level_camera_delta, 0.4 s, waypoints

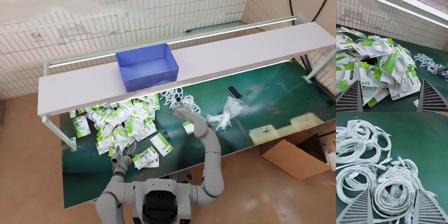R 174 1348 917, 24 72 65, 94 -34 2, 94. L -254 1223 497, 3 36 93, 95 -31 9, 119. Camera 1396, 2 85 53, 100 -2 0

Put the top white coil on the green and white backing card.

R500500500500500500487 L500500500
